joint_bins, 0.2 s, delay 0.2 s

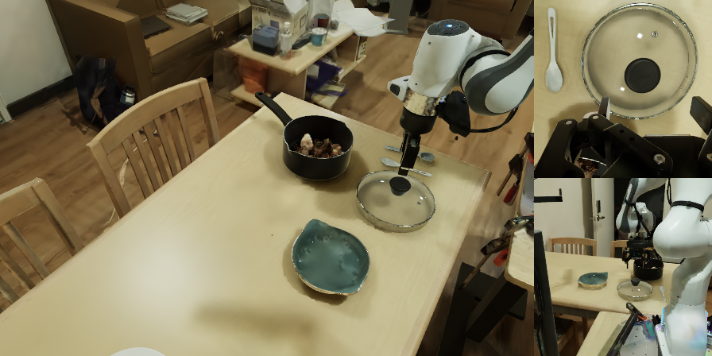R joints 29 12 -2 -141 0 153 13, 430 212 149, 0 -1 -100, -23 97 -1, 88. Camera 359 1027 800, 35 -63 -69, -86 -50 2

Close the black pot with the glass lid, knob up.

128 136 128 128 129 137 128 255
